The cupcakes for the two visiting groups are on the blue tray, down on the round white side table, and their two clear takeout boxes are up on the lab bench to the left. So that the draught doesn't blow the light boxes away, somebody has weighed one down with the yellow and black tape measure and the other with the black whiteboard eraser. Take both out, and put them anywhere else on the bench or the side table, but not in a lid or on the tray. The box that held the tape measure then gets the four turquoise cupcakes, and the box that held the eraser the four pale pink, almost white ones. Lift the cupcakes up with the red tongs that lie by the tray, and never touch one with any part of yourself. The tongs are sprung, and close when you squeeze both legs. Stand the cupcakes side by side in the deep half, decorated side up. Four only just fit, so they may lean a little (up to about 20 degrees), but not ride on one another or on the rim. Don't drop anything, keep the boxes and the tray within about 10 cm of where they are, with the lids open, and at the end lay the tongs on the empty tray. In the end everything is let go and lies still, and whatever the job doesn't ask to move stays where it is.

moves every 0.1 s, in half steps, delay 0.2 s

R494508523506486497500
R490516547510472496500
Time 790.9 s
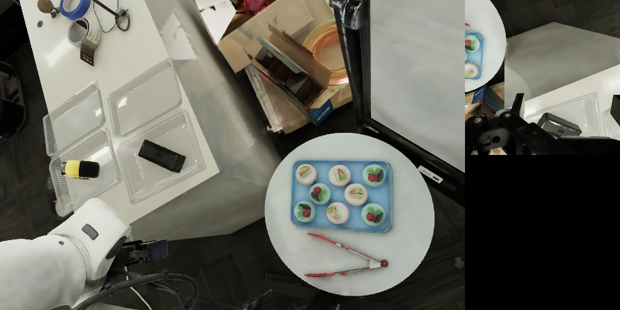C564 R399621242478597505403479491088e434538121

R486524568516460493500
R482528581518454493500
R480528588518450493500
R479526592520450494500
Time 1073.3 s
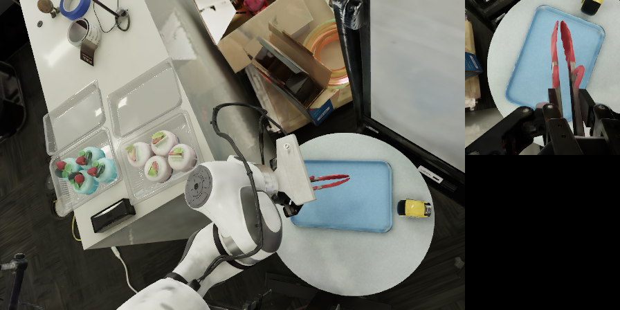C564 R463698271532594508525500403028e437551189

R524570484506496483490
R525580486507494479490
R520564492507496484490
R520570497507498482490
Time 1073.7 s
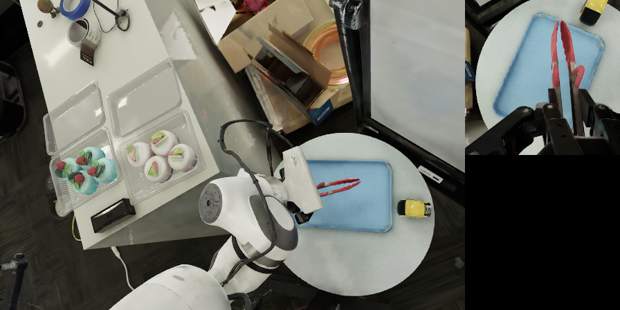C564 R466708267539592511529499404028e433556196

R518576501510498479490
R521586501511496475490
R516570504508498480490
R513578504510498479490
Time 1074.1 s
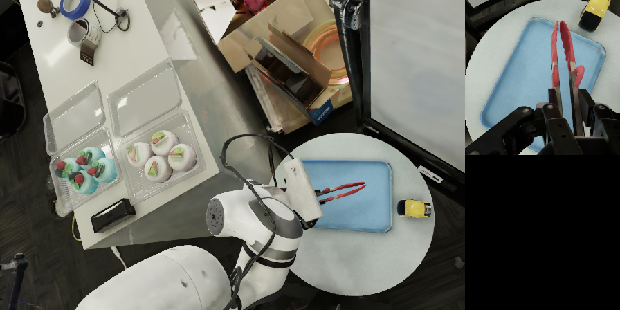C564 R468718265546588514531499405028e425565204

R513582507511498477490
R514584506513498476490e425606541
R513572507511498480490e445588533
R513564507510500482490
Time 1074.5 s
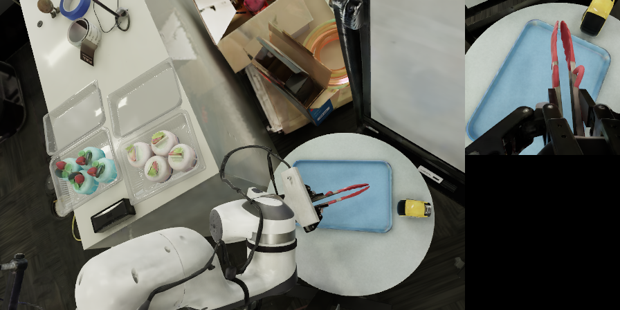C564 R468730264555582517533498406028e414577210

R516552510510500482490
R514544511510500482490
R510538510510500484490
R507532507508500486490
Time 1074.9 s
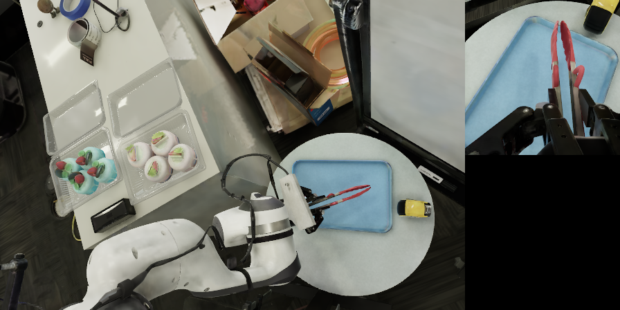C564 R469739264560577520533498406028e407588213

R508526506508502489490
R508520506508502489490
R508518506507502490490
R508518503507502490490
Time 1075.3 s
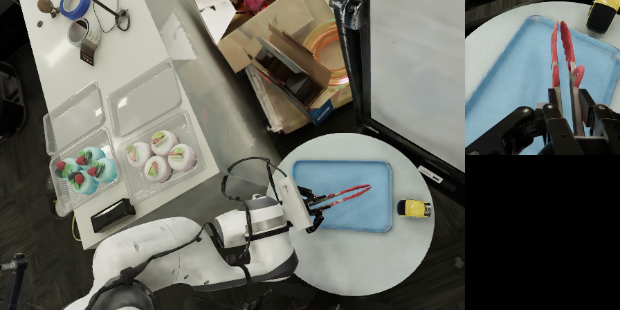C564 R469744264564574521534498406028e404594214

R508518503507502490490
R507512501508502492490
R507506501507502493490
R507502501506502494490
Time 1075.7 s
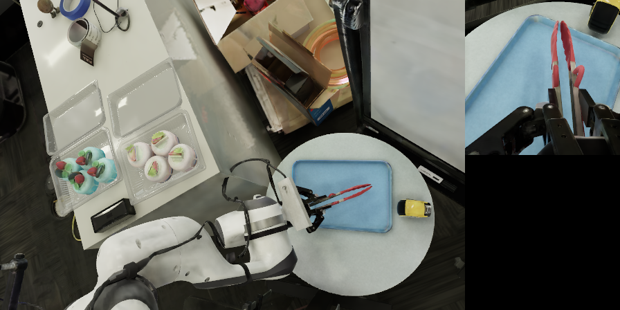C564 R469747264566572522534498406028e403597215

R508498503506502494490
R508496503507502496490
R508496503506504497490
R506498500
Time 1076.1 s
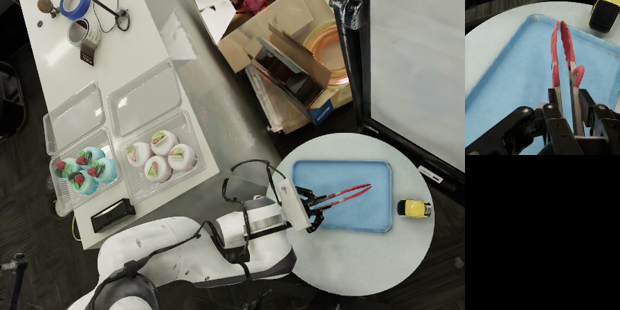C564 R469747264566571523534498406028e402598215

hold
hold
hold
hold
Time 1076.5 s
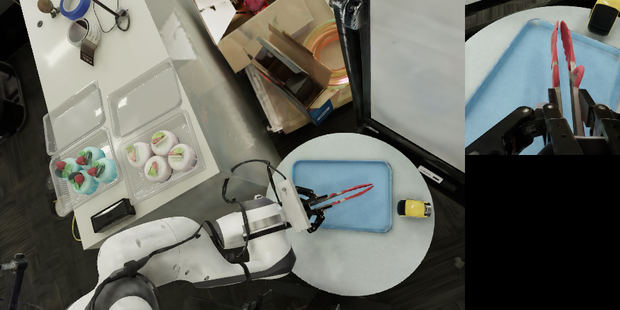C564 R469747265568570523533500406028e402598215

hold
R499526499503500489490
R496552499507502479490
R494572497510502473490
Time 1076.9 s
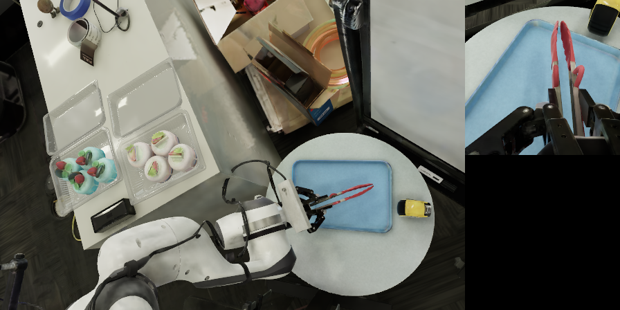C564 R470747265568569524533500406028e401600215

R493582496510502473490
R499576499508502475490
R501552501506500480490
R503540506506500486490
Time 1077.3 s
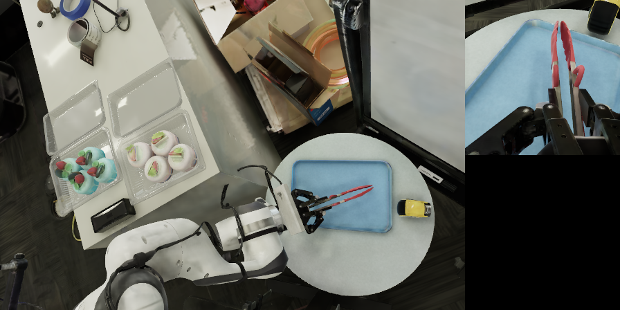C564 R469756264576559526532500405028e399608215

R504530507504500490490
R504524504503502492490
R504522501503502492490
R504522499501502493490
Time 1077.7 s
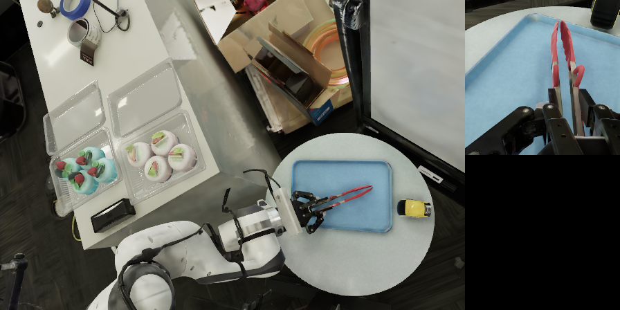C564 R469762264579555527533500406028e397617215

R503524497501502493490
R503524497501502493490
R503522497501502493490
R503516497500502494490
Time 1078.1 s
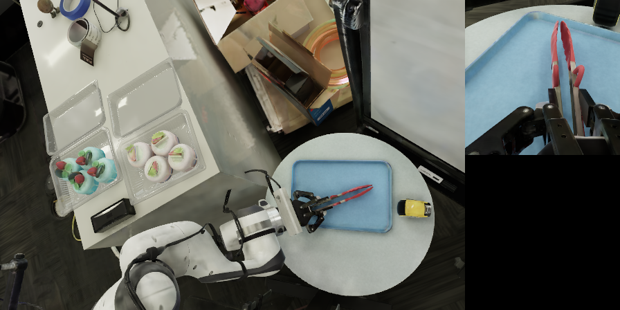C564 R469765265580553528533500406028e397620215

R504510496
R504504496
R504500496
R504500496
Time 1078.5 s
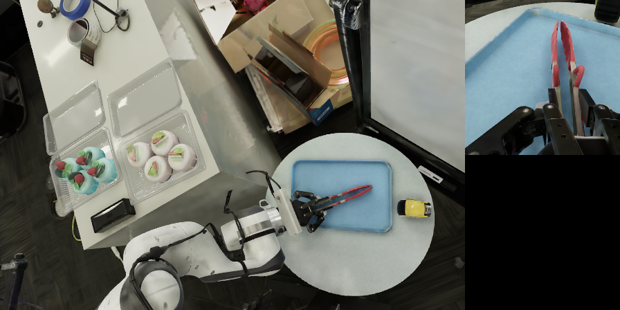C564 R469767265580552528533500406028e397623215

R504500496
R504500496
hold
hold
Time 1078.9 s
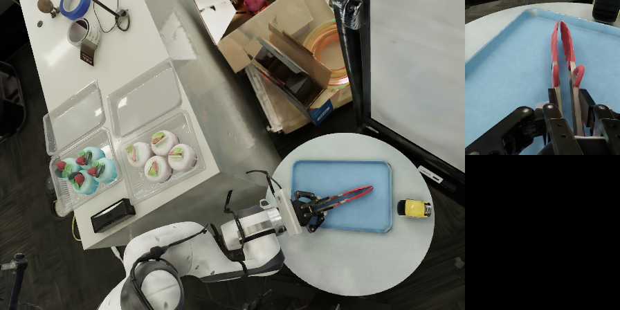C564 R469767264581552527531501405028e397623214

hold
R501496504
R501496504
R501498501500500500540
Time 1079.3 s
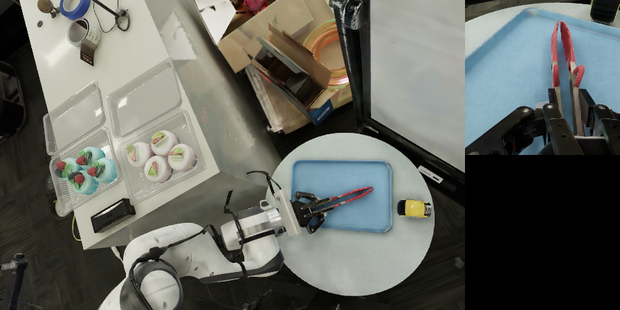C564 R469767264582551527532500405028e396624214

R500500500500500500540
R501502499500500500540
R499502499500500500540
R499502499500500500540
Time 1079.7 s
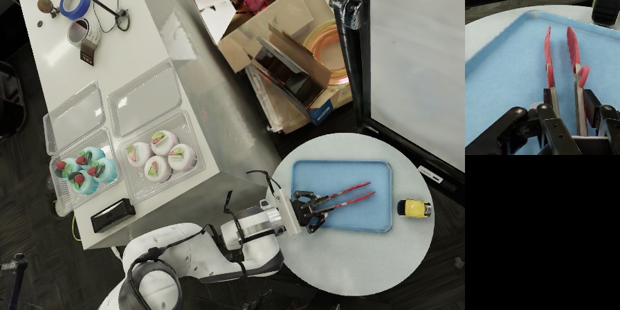C564 R469766264582551527532499405046e396624214

R499502499501500501533
R499500499501500501523
R500500500501500501515
R500500500501500501506
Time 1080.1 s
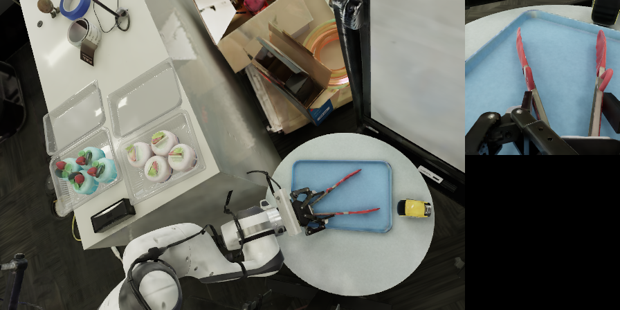C564 R469767264582551527532499405083e396624214

hold
hold
hold
hold
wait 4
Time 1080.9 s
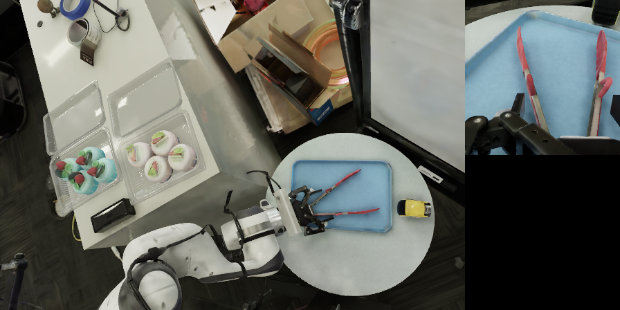C564 R469766264582551527532500405088e396624214

hold
hold
hold
R482470493497500503500
R463440486
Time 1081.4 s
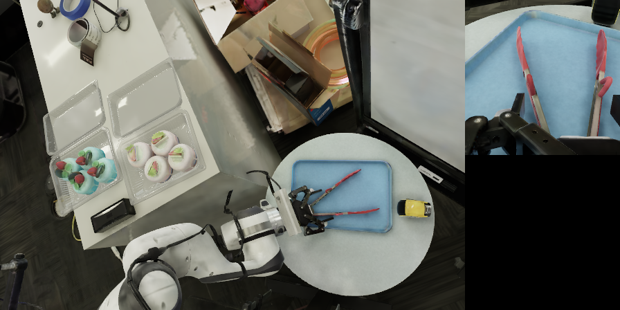C564 R469767264582551527532500405088e395623214

R451410482493500516500
R441388477490502527500
R443376475487502535500
R452370469483504540500
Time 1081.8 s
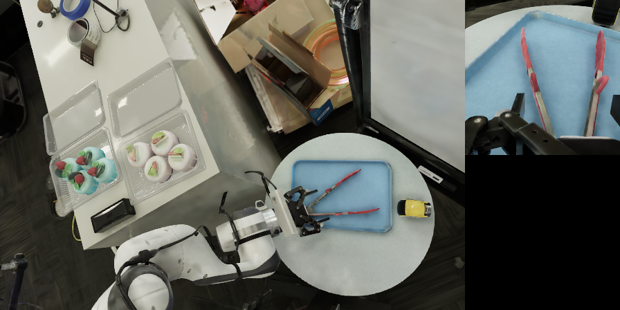C564 R464761264578555528534501406088e394615213

R456372465480504542500
R456376465479502544500
R469406469483502531500
R483436477489500520500
